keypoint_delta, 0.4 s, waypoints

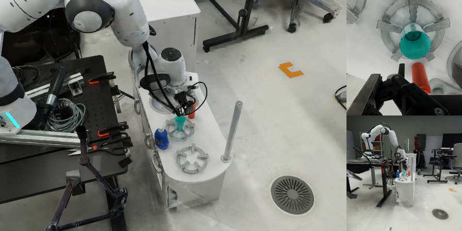R 38 1083 927, 12 99 12, -71 0 70, 68. Camera 1202, 0 77 63, 100 -1 0

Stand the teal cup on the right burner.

R499515476503501494491501501
